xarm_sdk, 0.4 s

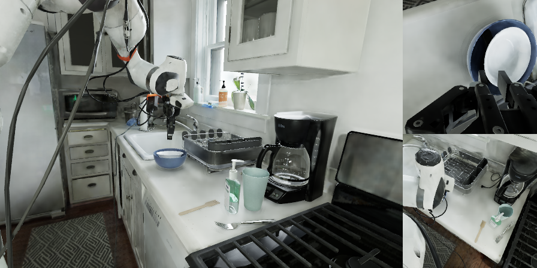R 715 141 179, 22 25 -94, 73 60 33, 21. Camera -69 -463 408, 85 48 -22, 50 -87 4
arm.set_servo_cartesian([714.6, 140.5, 178.8, 160.8, -3.1, 130.8])
arm.set_gripper_position(201)

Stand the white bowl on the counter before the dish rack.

arm.set_servo_cartesian([737.4, 139.6, 172.1, 160.9, -2.2, 128.7])
